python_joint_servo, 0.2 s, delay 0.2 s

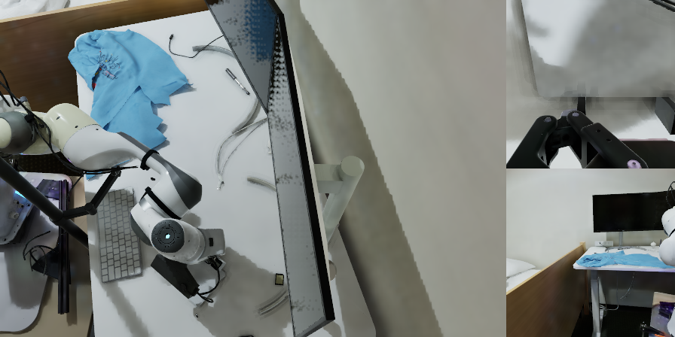R joints -73 64 -66 -67 69 99 -96, 746 -197 9, 14 17 -98, -81 59 -1, 70. Camera 897 -507 1156, -3 46 -89, 100 5 -1
arm.servo_j([-1.266, 1.119, -1.148, -1.165, 1.208, 1.727, -1.671])
arm.gripper.move(0.070)

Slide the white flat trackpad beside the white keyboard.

arm.servo_j([-1.244, 1.114, -1.168, -1.207, 1.179, 1.718, -1.686])
